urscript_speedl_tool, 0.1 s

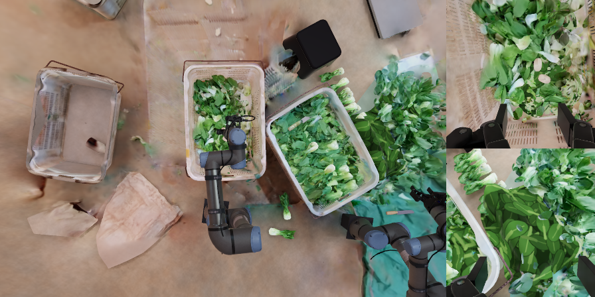R 1126 1574 -337, 5 87 49, 99 1 -12, 88. L 109 1730 -45, -11 99 5, 98 12 -13, 53. Camera 2193, 5 100 -8, 100 -5 0

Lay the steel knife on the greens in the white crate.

speedl(in_tool([-0.079, 0.042, 0.047, -0.08, -0.06, 0.15]), a=5) # right
rq_move(0) # right
speedl(in_tool([0.000, 0.000, 0.000, 0.00, 0.00, 0.00]), a=5) # left
rq_move(105) # left
